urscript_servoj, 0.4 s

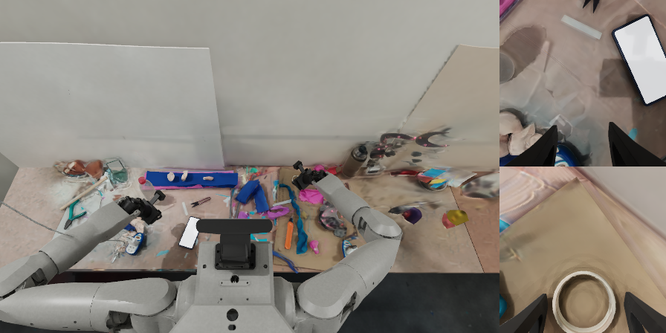R joints -57 -50 89 68 -59 -20 20, 700 -289 18, 43 40 -81, 69 -73 1, 62. L joints 56 89 -84 -118 61 45 13, 422 393 169, 25 -22 -94, -66 -75 0, 42. Camera -93 -32 1436, 52 0 -85, 2 -100 1
servoj([-1.0028, -0.8781, 1.5597, 1.1851, -1.0364, -0.3552, 0.3465]) # right
rq_move(78) # right
servoj([0.9726, 1.5575, -1.4682, -2.0624, 1.0698, 0.7806, 0.2255]) # left
rq_move(136) # left

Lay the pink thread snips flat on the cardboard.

servoj([-1.0173, -0.9020, 1.5506, 1.2263, -1.0442, -0.3801, 0.3570]) # right
rq_move(72) # right
rq_move(131) # left
